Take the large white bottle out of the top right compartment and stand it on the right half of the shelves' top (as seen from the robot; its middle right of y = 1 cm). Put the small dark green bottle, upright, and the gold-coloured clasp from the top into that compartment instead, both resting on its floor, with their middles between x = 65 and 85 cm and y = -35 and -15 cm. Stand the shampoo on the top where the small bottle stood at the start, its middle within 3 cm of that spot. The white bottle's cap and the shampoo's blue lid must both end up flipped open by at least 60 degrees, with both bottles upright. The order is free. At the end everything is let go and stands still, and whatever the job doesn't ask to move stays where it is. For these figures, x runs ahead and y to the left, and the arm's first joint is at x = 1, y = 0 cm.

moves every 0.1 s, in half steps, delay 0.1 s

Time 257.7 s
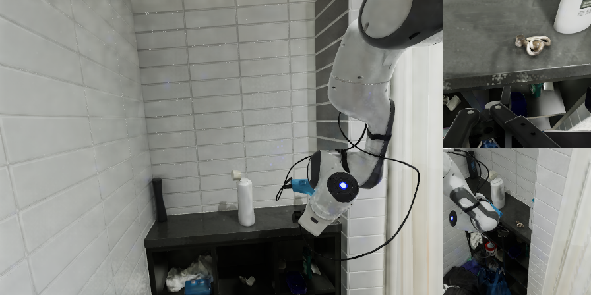C507 R579602437507565575600500491078e585467334

R502512584492498500500e513550551
R503516575492500500500
R500518558494500500500
R496518551
R496516545496498501500
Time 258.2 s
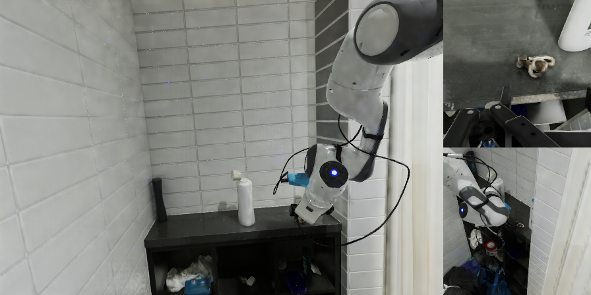C507 R579602445506568573600499492078e587471339

R499512545
R502510545496500501500
R503510547
R502510545496500501500
R503510541
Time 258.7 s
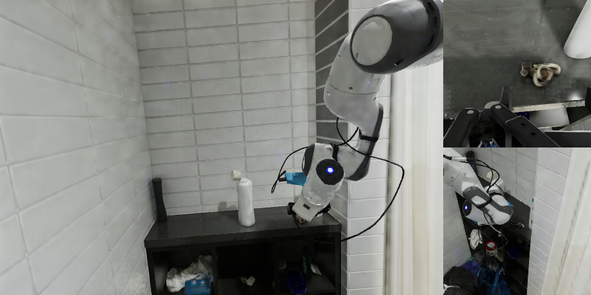C507 R578602449505569572600500493078e587473341

R505510537
R506510530
R506510527
R507510524
R507508521
